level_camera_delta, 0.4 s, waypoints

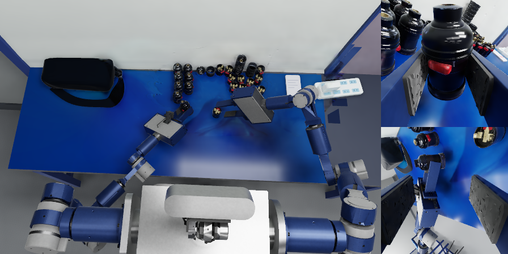R 136 1128 429, -73 67 15, 59 72 -37, 53. L -5 1227 468, 64 23 74, 74 -45 -50, 35. Camera 1297, 1 95 30, 100 -1 0

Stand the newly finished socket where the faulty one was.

R499500499500501500501 L484508506512504516465
